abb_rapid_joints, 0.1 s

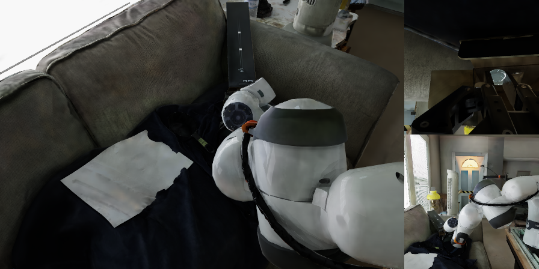R joints 40 95 -52 -102 38 188 61, 660 -279 123, 42 -73 -53, 86 51 -1, 20. Camera 213 398 818, 46 -48 -74, -72 -69 0
MoveAbsJ [39.8,95.0,-51.9,-101.8,37.8,188.1,61.4], vmax, fine, tool0;
g_MoveTo 20.3;

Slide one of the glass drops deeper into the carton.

MoveAbsJ [39.2,96.1,-52.7,-100.3,38.5,187.7,61.4], vmax, fine, tool0;
g_MoveTo 0.0;
